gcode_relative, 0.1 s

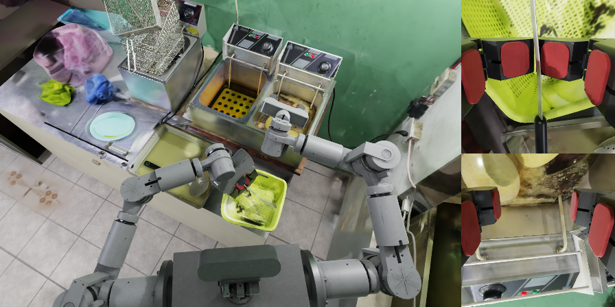R 743 -286 264, 70 -27 -67, 45 89 12, 106. L 428 -71 63, 7 -25 -96, -56 79 -25, 0. Camera -14 12 1239, 47 -2 -88, -7 -100 -2

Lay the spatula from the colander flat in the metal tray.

T1 G91 G1 X-7.4 Y-0.4 Z4.9 A-2.3 B2.2 C6.9 S106.0
T2 G91 G1 X0.2 Y-0.2 Z13.7 A0.0 B0.0 C0.0 S0.0
